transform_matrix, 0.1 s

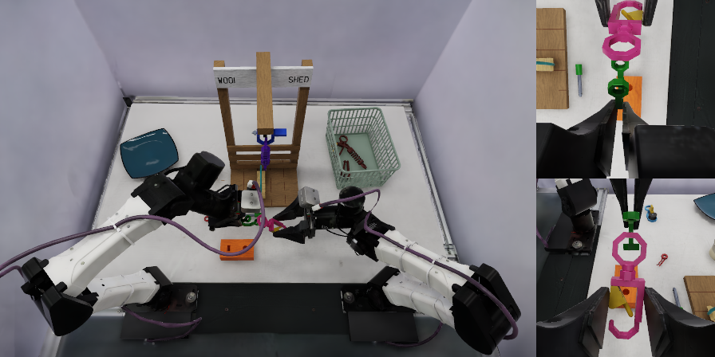R 144 -18 201, -2 100 -9, 100 2 1, 34. L 148 78 218, 3 -71 -70, -100 -3 -1, 5. Camera -165 14 956, 51 -1 -86, 0 -100 1
right matrix: -0.009 1.000 -0.023 0.144 0.093 0.024 0.995 -0.018 0.996 0.007 -0.094 0.201; gripper: 0.034
left matrix: 0.015 -0.999 0.032 0.148 -0.704 -0.033 -0.710 0.078 0.710 -0.012 -0.704 0.218; gripper: 0.005

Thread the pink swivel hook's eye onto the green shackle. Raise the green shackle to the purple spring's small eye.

right gripper: 0.000
left matrix: 0.037 -0.999 0.024 0.146 -0.712 -0.043 -0.701 0.070 0.701 0.009 -0.713 0.224; gripper: 0.000
